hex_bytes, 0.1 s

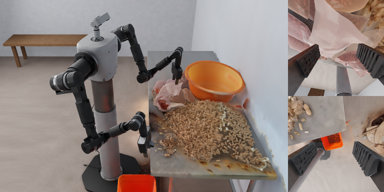R 20 1180 1129, 14 99 3, -25 6 -97, 65. L 263 1144 1897, -5 100 3, 24 4 -97, 65. Camera 1314, 0 56 83, 100 0 0

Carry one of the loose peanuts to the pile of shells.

86F72E8388D38F7713AAD76893C80980680F98A6B8
